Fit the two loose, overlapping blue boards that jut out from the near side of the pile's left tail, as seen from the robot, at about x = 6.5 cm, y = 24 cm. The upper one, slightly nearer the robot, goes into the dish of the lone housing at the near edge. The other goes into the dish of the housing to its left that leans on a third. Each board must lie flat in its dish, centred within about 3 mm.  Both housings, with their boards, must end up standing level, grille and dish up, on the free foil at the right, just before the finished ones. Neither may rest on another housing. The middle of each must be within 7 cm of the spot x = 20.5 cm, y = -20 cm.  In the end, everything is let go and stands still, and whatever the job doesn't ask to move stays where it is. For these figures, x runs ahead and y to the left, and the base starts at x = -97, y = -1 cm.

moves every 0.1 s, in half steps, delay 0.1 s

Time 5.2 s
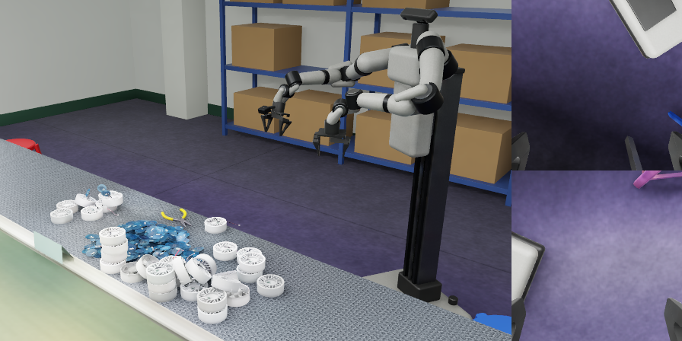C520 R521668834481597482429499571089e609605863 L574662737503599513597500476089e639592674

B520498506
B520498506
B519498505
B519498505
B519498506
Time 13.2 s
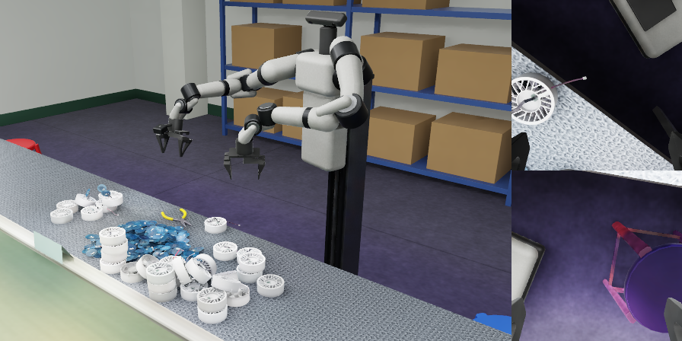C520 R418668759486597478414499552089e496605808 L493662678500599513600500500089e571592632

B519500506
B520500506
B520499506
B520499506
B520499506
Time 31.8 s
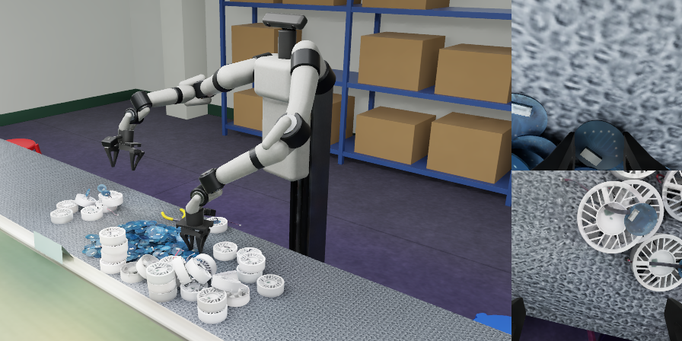C520 R380668720488597477409499542089e452605776 L456704628500600499593500463030e529601616

L507490514
L512468510
L517446504
L540438487487488500500
L569444471476476503500
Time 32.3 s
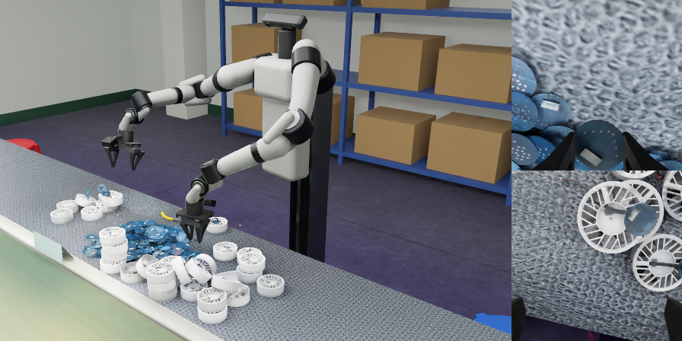C520 R380668720488597477409499542089e452605776 L456694631496600497593502464030e533597614

L595468462469468503500
L598484455466464503500
L575494464471468504500
L555498476476474503500
L538512483486486501500
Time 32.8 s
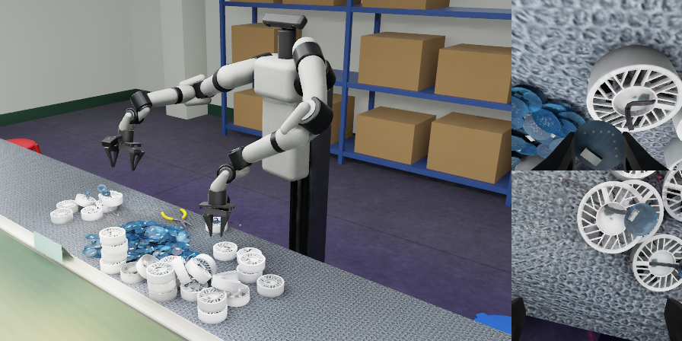C520 R380668720488597477409499542089e452605776 L474689623496595471600501491030e543590610

L538528493
L528530495
L521528494
L513516498
L507508501
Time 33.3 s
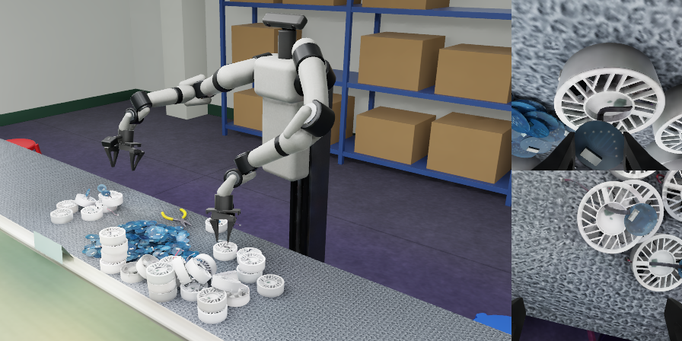C520 R380668720488597477409499542089e452605776 L478693622497595469600501493030e544592611

L504504501
L507504501
L507504501
L507504501
L506504502
L504504501
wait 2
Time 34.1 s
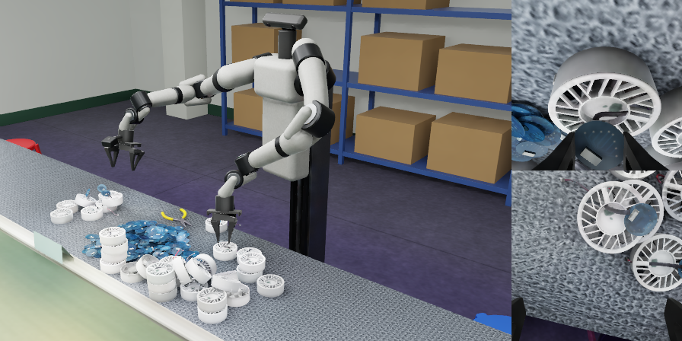C520 R380668720488597477409499542089e452605776 L478694622497595469600500493030e544592611

hold
L503508500
L504512501
L503510503
L502510504
L499512504
L499508504
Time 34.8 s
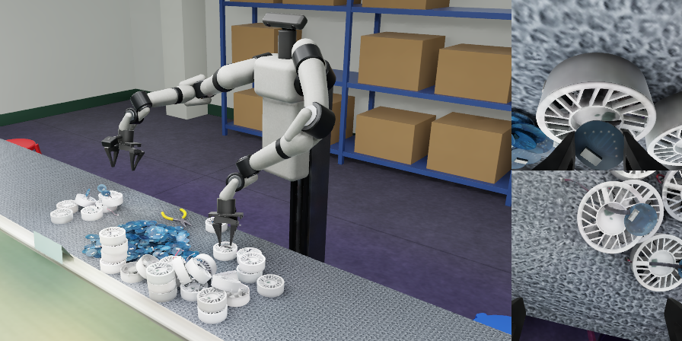C520 R380668720488597477409499542089e452605776 L480697622498595468600500493030e545593611

L498506506
L496506505
L496504505
L497502503
hold
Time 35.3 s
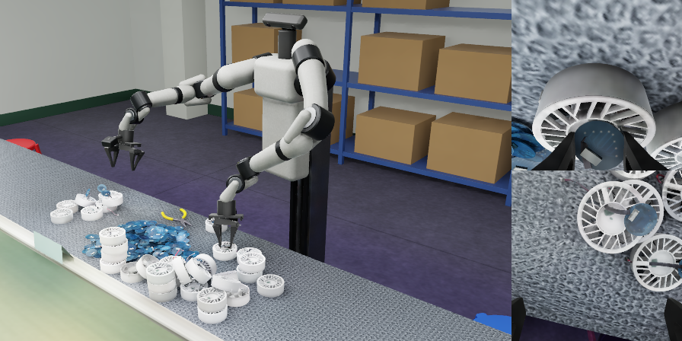C520 R380668720488597477409499542089e452605776 L479698622498595468600500492030e544595611

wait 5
L496500505
L493498505
L496500505
hold
hold
hold
L497500503
L493498505
L493498505
L499500502
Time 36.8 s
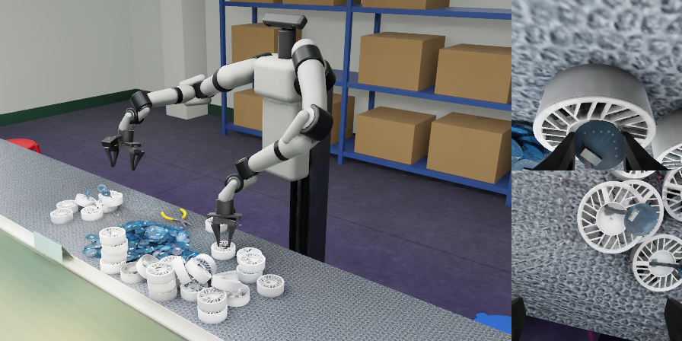C520 R380668720488597477409499542089e452605776 L478698624497595469600500492030e543595612

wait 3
L498500499
L499500502
L497500503
L496500505
L496500505
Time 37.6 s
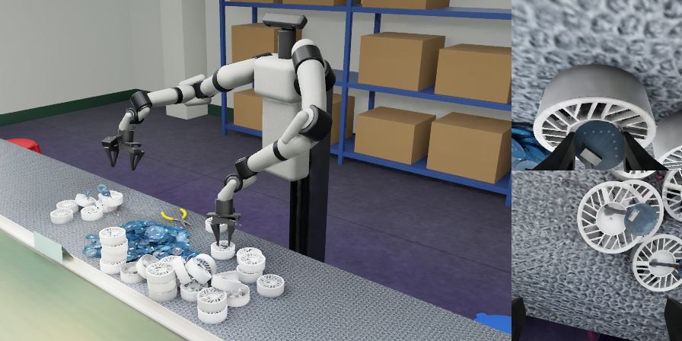C520 R380668720488597477409499542089e452605776 L478698624498595469600500492030e543595612

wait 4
L500496500
L500494500
L497496500
L494496500
L495496503
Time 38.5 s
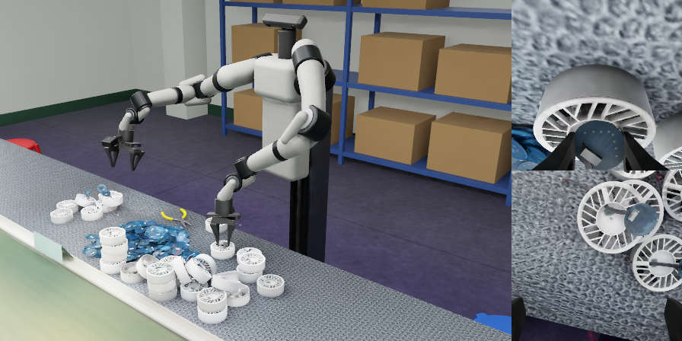C520 R380668720488597477409499542089e452605776 L478698625498595469600499492030e542595612

L495496503
L497496500
L497496500
L498496499
L498498499
hold
L497500500
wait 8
L500500500500500500514
L499500502500500500507
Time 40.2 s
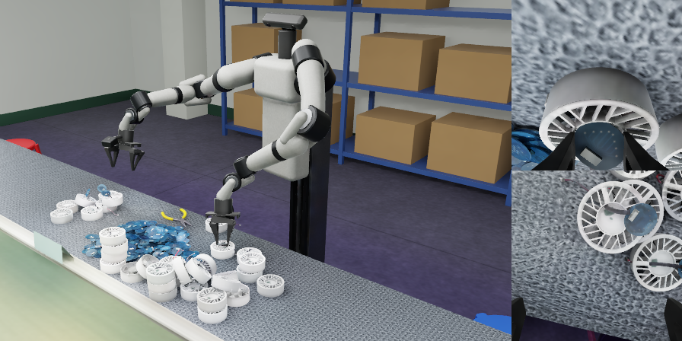C520 R380668720488597477409499542089e452605776 L477697625498595469600499492033e542596612

hold
hold
hold
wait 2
L501488498
L501476498
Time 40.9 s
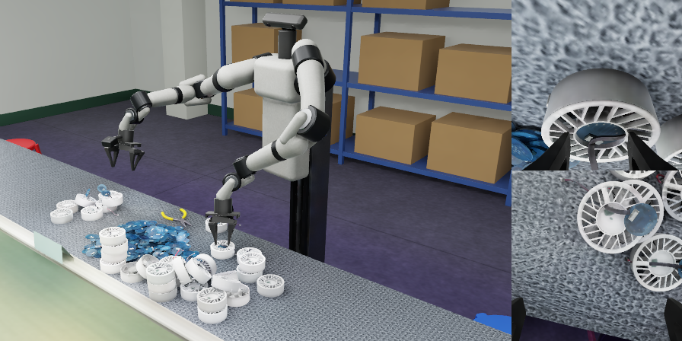C520 R380668720488597477409499542089e453605776 L477697626498595469600499492036e542595612

R511502493498496499500 L502448494502496501500
R523504488498492499500 L510428485504490501500
R552510473498482499500 L523424467517468501500
R575514461497472497500 L527428452529448506500
R604522449495462496500 L536436436532438506500
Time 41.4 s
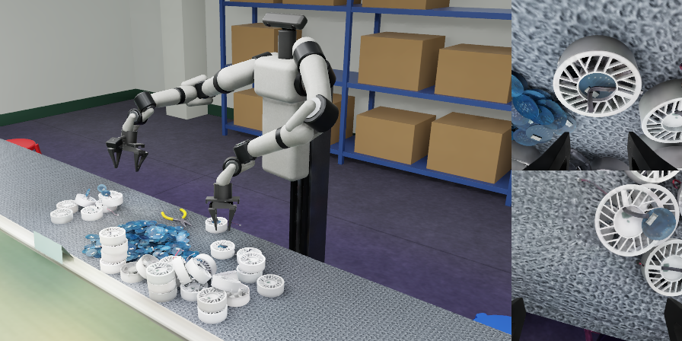C520 R386668716490596476406499535089e454606778 L478683624499598478600502505036e548587609

R620528444497458497500 L548450443533440504500
R634530438497454495500 L563462428527446505500
R630530439498454496500 L570466407519450505500
R624524440498456499500 L583482387510454503500
R624524440496454499500 L584492385506458502500
